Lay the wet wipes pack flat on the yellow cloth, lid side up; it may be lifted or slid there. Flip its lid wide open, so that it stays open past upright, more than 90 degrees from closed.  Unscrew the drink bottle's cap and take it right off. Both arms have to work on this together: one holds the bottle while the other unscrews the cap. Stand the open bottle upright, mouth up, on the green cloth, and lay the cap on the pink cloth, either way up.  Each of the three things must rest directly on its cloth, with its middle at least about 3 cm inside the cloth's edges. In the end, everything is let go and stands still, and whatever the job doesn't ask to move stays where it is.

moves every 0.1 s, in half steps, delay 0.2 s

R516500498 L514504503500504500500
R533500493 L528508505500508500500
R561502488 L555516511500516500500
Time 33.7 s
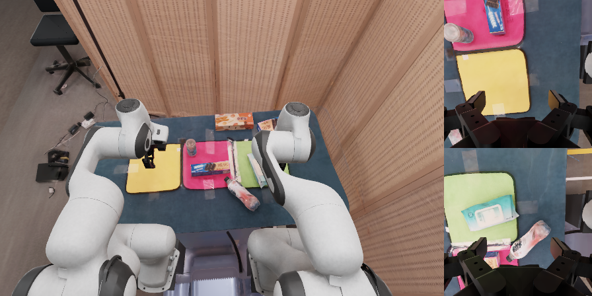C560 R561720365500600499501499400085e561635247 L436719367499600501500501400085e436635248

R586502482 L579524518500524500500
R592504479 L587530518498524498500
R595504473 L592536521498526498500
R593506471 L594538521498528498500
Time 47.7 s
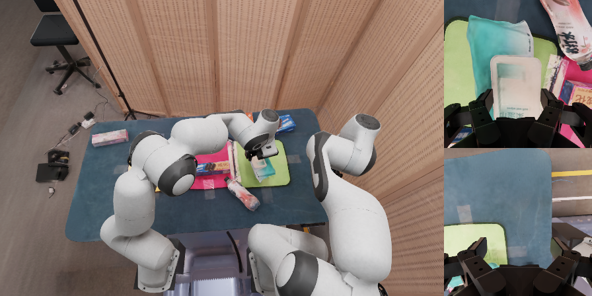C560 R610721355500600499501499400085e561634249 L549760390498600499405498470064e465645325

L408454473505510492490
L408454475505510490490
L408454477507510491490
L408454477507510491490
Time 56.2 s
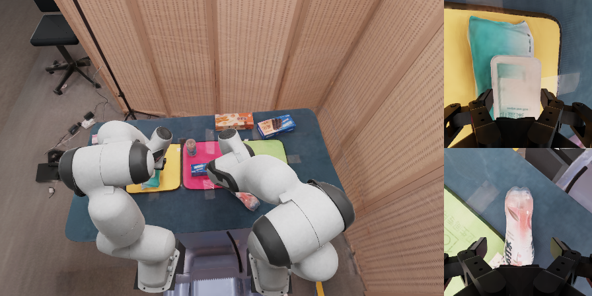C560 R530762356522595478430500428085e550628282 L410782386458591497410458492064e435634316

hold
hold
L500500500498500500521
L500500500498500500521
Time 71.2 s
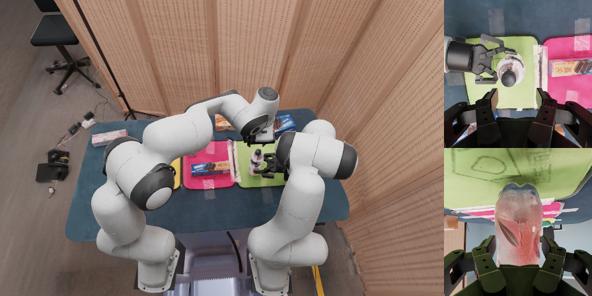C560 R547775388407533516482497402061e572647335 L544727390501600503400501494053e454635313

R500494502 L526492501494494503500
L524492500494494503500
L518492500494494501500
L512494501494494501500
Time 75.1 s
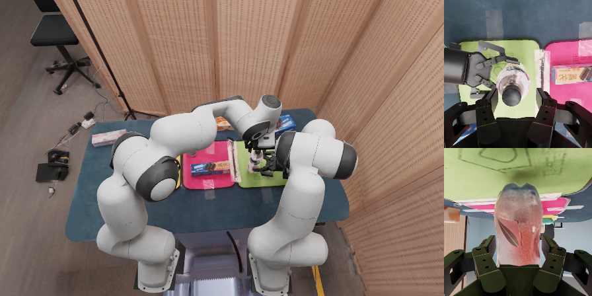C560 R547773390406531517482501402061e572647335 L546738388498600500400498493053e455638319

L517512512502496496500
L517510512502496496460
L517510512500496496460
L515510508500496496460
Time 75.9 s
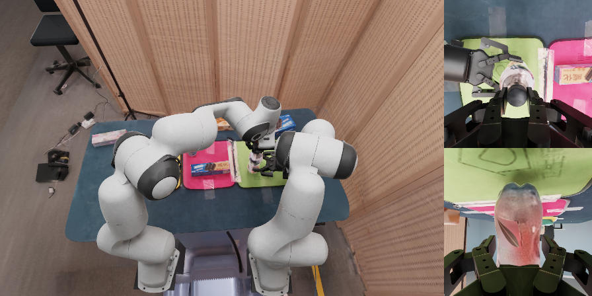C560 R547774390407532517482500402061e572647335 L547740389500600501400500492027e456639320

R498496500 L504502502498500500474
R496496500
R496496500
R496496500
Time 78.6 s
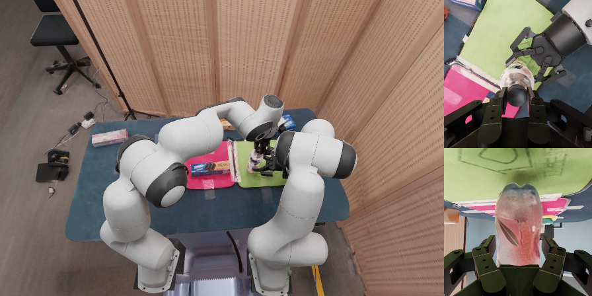C560 R546773390406531516483500401061e572648335 L548738389499600501562501421027e461638316

R505508494 L494440497
R505510492 L492452495
R505510494 L491464491
R506508503 L490474483
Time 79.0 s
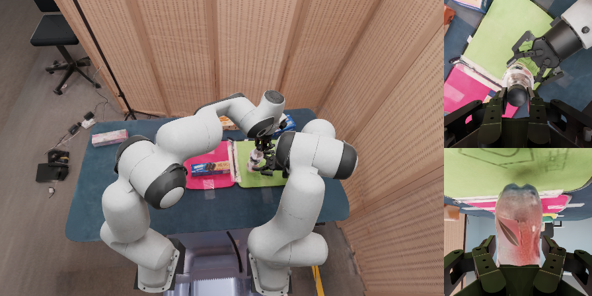C560 R546772390406530517483501401061e572647335 L549733391500600502563501423027e460638315

R507506507 L490478481
R507506507 L490478479
R505504507 L492478481
R503502506 L493482487
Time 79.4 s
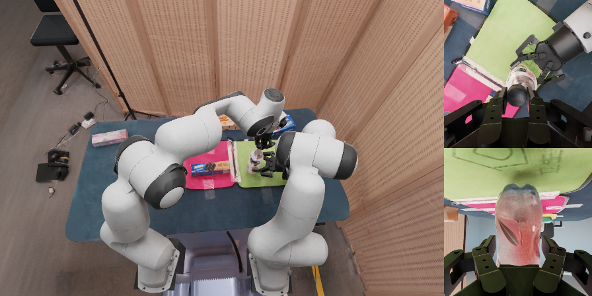C560 R546773389406530517482500402061e572647335 L548731391500600501564501423027e460637315

R501500506 L495488491
R499500506 L496498496
L498506498
L498508498
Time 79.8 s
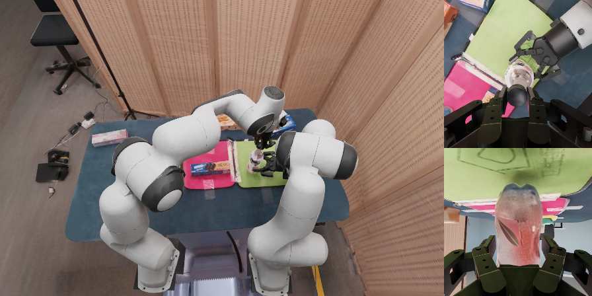C560 R547773390407531517482501402061e572647335 L548728389500600500565500424027e459636313

L498508500
L500506500
L500504502
L502502502
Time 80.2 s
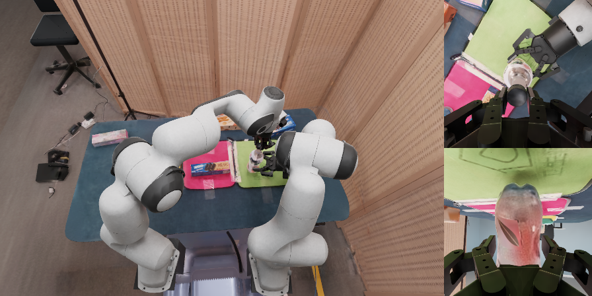C560 R547773390407531517482501402061e572647335 L547728389499600500564500423027e459636313

L502502504
L502502504
L502502504
L502500504
L504500504
L504500502
L504502502
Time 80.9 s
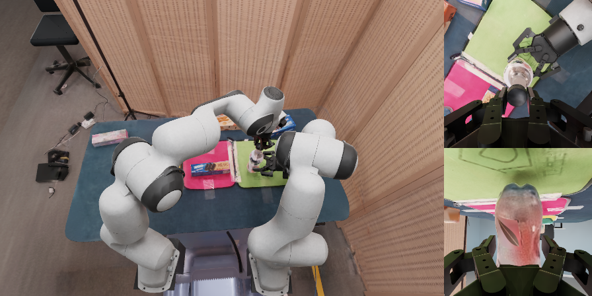C560 R547773390407531517482501402061e572647335 L547729389499600500564500423027e459636313

hold
hold
hold
R500504500 L487500507
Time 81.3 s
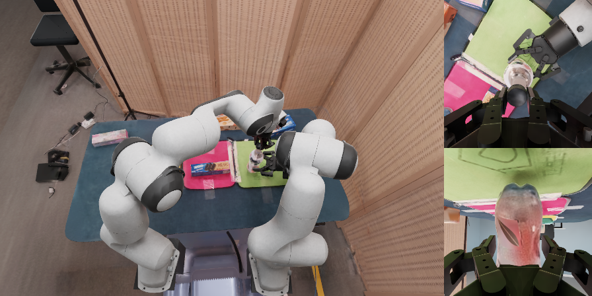C560 R547773390407531517482500402061e572647335 L547729389500600500564500423027e459636313

R500506500 L472500515
R500510500 L447500527
R500516500 L426502535
R500518500 L418500536
R500516500 L414510534
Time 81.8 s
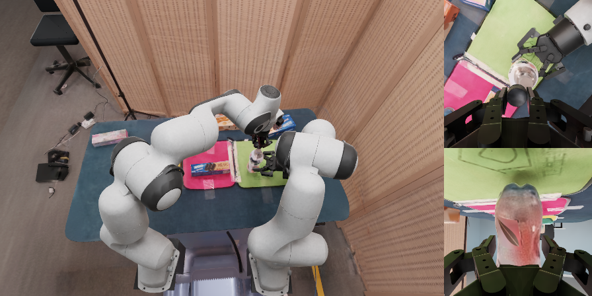C560 R546773390407531517482500402061e572647335 L544729392500600500564500423027e458636313

R502516502 L415520530
R502514504 L419530526
R502510504 L423542523
R502508504 L428552521
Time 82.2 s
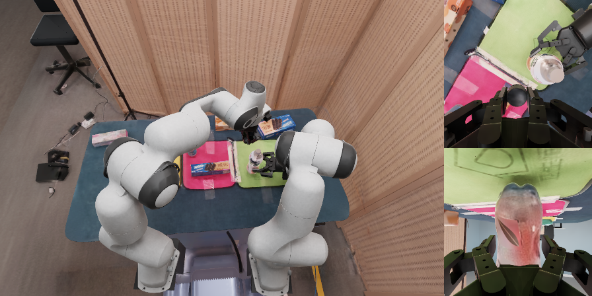C560 R546775389407532516483499402061e572648336 L532732399500600499564500423027e455636314

R502506504 L430558521
R502506504 L448542513
R502506504 L450544515
R502506504 L452548521
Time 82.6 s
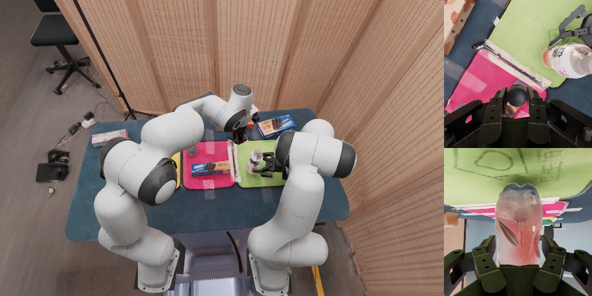C560 R546775389407532516483499402061e572648336 L522741403500600500564500423027e453635315

R502504504 L445558527
L456548522
L453554526
L453556528
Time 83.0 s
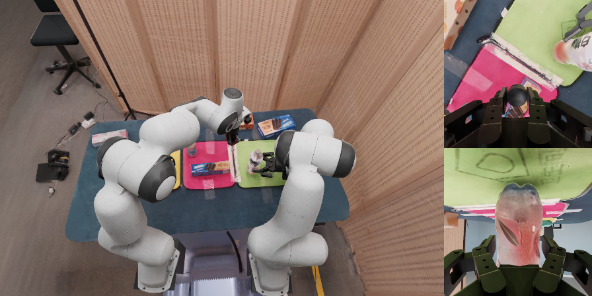C560 R546776390407532516483499401061e572649337 L514747406500600500564500423027e452636316

L447564531
L457550526
L453556528
L453560530
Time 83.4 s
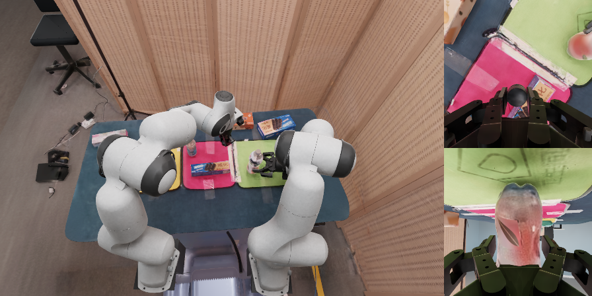C560 R547776390407532517483500402061e572649337 L507756409501600499564499424027e451637320

L447568533
L457552526
L463562525
L470572521
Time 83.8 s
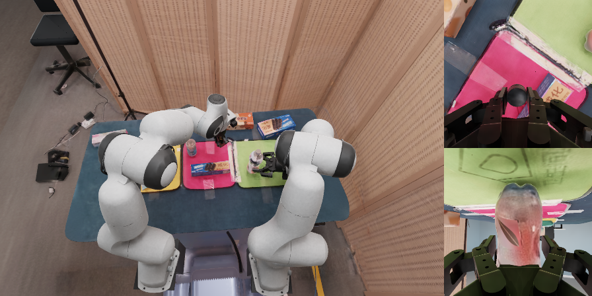C560 R547776390407532517482500402061e572649337 L501764412502600499565498424027e450640324

L472582521502504504490
L476590518502504504490
L482586516
L487576515502504504490
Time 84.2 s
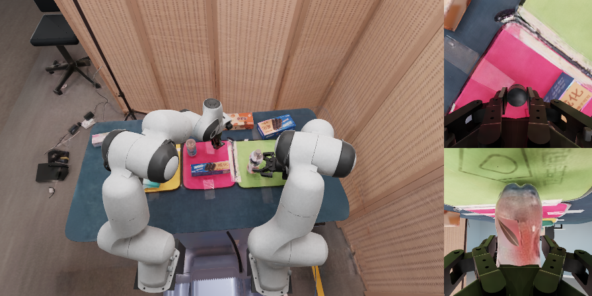C560 R547776390407532517482500402061e572649337 L496773414502600499565498424027e450643329

L493562513502504504490
L495540514501504506490
L497530514503504506490
L498524516503502506490
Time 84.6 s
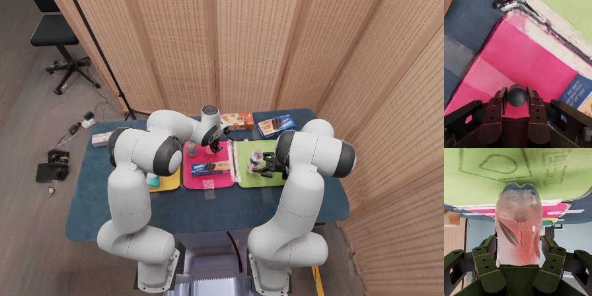C560 R547776390407531517482501402061e572649337 L494784414502600498565497424027e451647335

L500524516504502504490
L500526516504502504490
L500528516503502506490
L500522516501502506490
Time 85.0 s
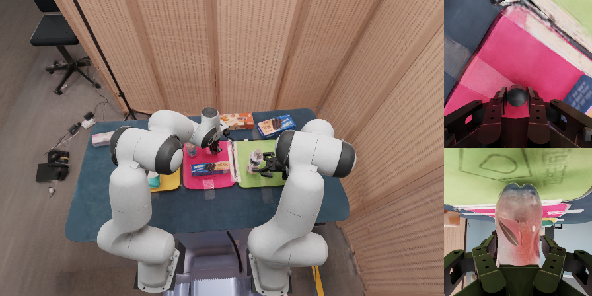C560 R547776390407531517482501402061e572649337 L494788414502600499565498424027e451649337

L500522516501502506490
L502522516503502506490
L502518518503502506490
L502514516503502506490
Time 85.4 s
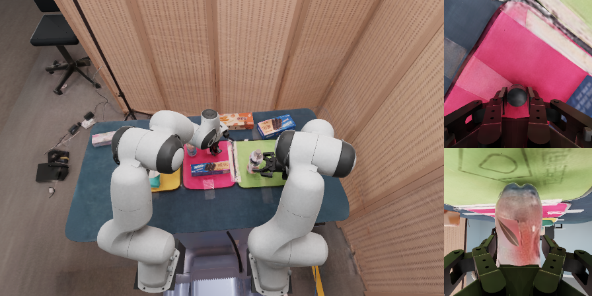C560 R547776390407531517482500402061e572649337 L494790414502600498564497424027e452650338

L502510516504502504490
L502506518504502504490
L502504516503502506490
L500506516501502506490
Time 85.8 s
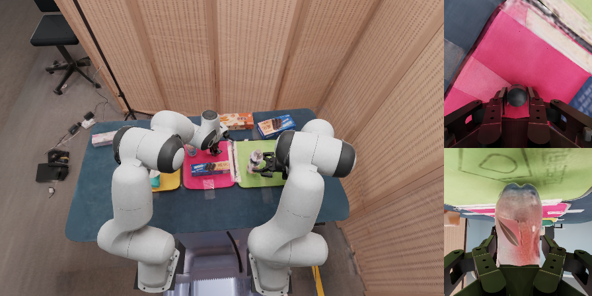C560 R547776390407531517482500402061e572649337 L494792414502600499564498423027e452651339

L503506514
L503504508
L502504504
hold
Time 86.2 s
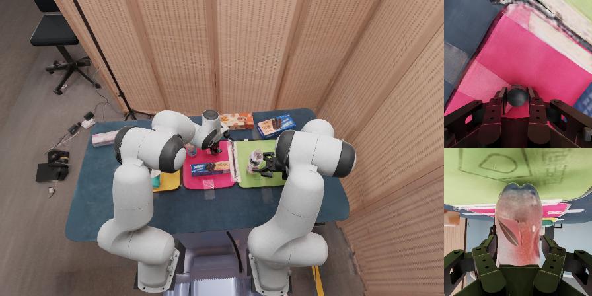C560 R547776390407531517482500402061e572649337 L494792416501600500563500422027e453652339

hold
hold
R500500498500500500524 L498502500500498500525
R500500498500500500524 L498502500500498500525
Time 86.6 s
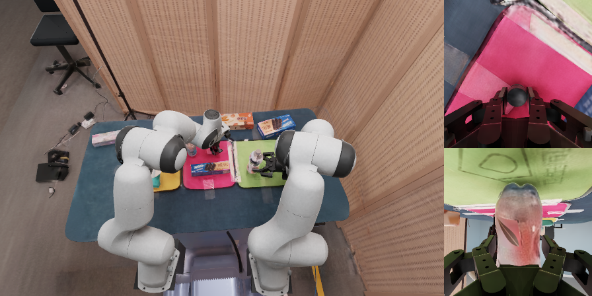C560 R547776390407531517482500402061e572649337 L494792416500600500563500423027e453652339

R500500498500500500524 L498502500500498500525
R500500500500500500516 L498502498500500500517
R500498500500500500507 L500498498500500500508
L500494498
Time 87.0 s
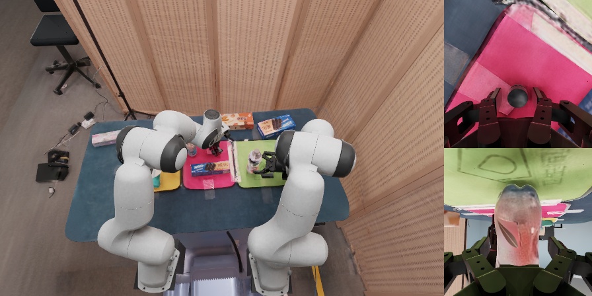C560 R547776390407531517482500402082e572649337 L494793417500600500564500423047e453653340

L500492498
L500492498
L500494496
L500494496
L498494496
L498494496
L498494496
L498494496
R518492498 L498466496500500500507
R537486494 L497438494500500500507
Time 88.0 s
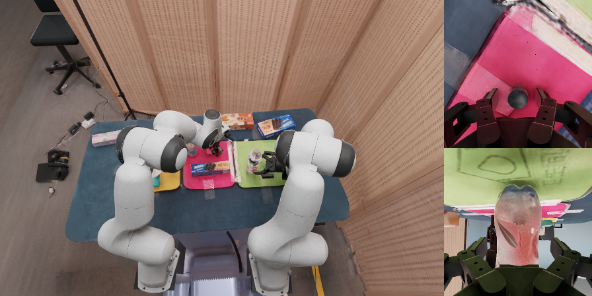C560 R547776390406531517482500402085e573649337 L494793417500600500564500423051e453653340

R535486493 L497442492498500500505
R545482488 L497426488498500500510
R552478483 L500418484496500498510
R558474482 L500410482496500498507
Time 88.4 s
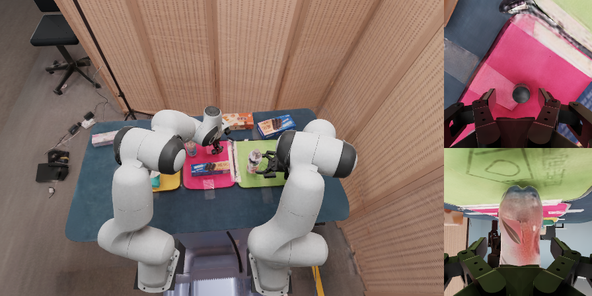C560 R550775390407531518481501402085e574649337 L494786418499600501564502423060e453650337

R570450479 L502388482496500498510
R581426478 L500368482496502496510
R576396479 L500370482494502495517
R568374482 L500376484494504495509
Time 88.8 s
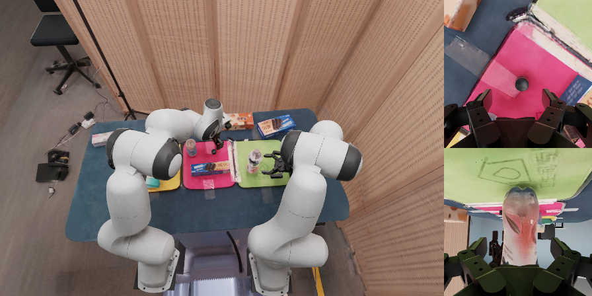C560 R558772389407531518481502402085e576648334 L494773419498600502565503424072e451644330

R546390486494498499500 L499420486494504495507
R523416486494498499500 L501460490494504495500
R509446487492498499500 L503492492495504493500
R502468484492498499500 L505508492493504493500
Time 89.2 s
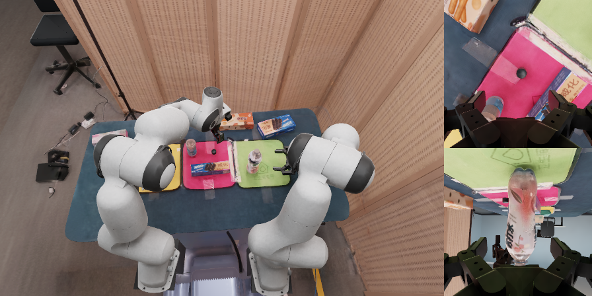C560 R569757388406530519481503402085e578642326 L493755417497600503565504424085e449638321

R500480482492498499500 L505512492493504493500
R502482482492498499500 L505512494493506493500
R504480482492500499500 L504510496494504495500
R504478482492500499500 L504508498
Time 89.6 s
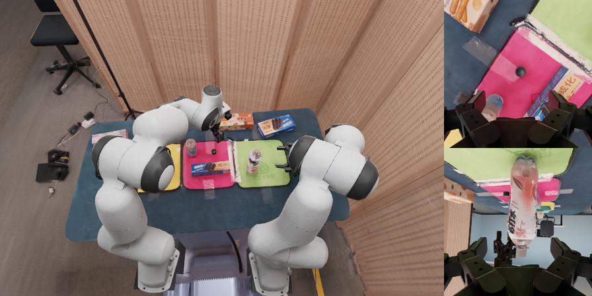C560 R569751388406530518482503402085e578639322 L493754417498600501565502424085e449637320

R504482482492500499500 L504506500
R502486482492500499500 L504502502
R500492482492500499500 L504500504
R500494482492498499500 L502498504
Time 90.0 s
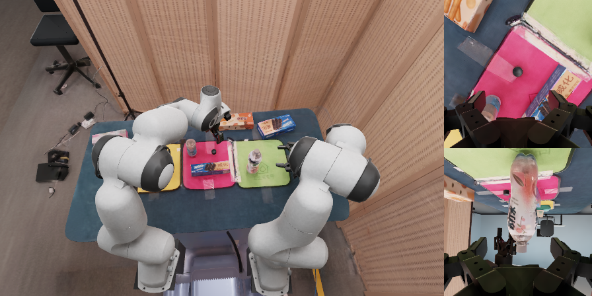C560 R570749388406530518482503402085e578639320 L494755416500600499564500423085e448637321

R500496482492498499500 L501496506
R500496484492498499500 L501496506
R501496488 L502498504
R501496492
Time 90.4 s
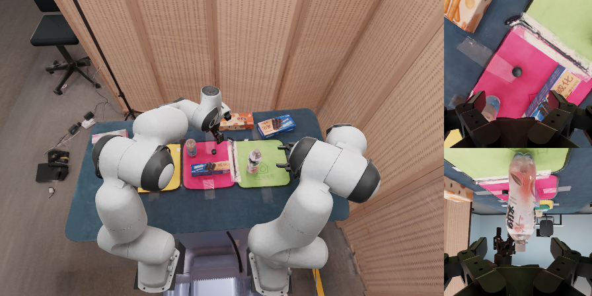C560 R570749387406530517482502402085e578638320 L494755416500600499564500423085e448637321

R500498496
hold
hold
hold
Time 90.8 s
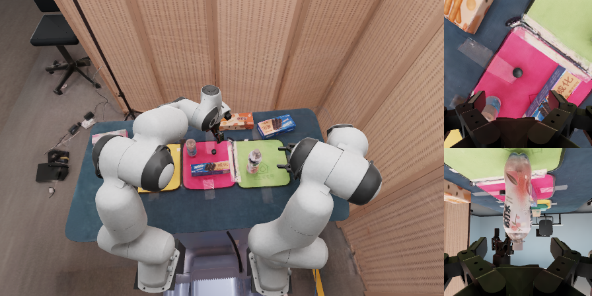C560 R570748386406531516483500402085e578638318 L494755416500600500564500423085e448637321

hold
hold
hold
hold
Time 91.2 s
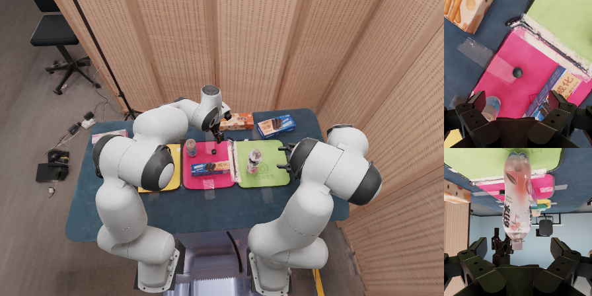C560 R570748386406531516483499402085e578637318 L494755416500600499564500423085e448638321

hold
hold
hold
hold
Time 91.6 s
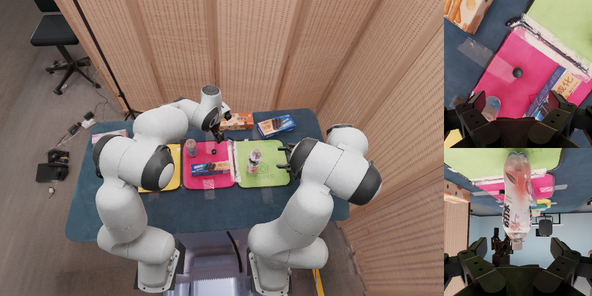C560 R570748386406531516483499401085e578637318 L494755416500600499564500423085e448638321

hold
hold
hold
hold
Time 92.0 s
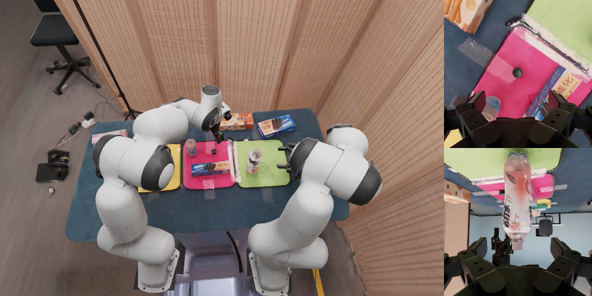C560 R570748386406531516483499402085e578637318 L494755416500600499564500423085e448638321

hold
hold
hold
hold
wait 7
done
